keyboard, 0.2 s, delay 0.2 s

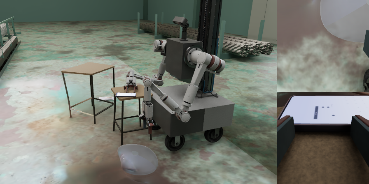R -66 696 1903, -1 30 -95, -100 0 1, 54. L 57 762 1368, 1 100 -1, -35 1 94, 78. Camera 1142, 0 34 94, 100 0 0

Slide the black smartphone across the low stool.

R> r1 s11
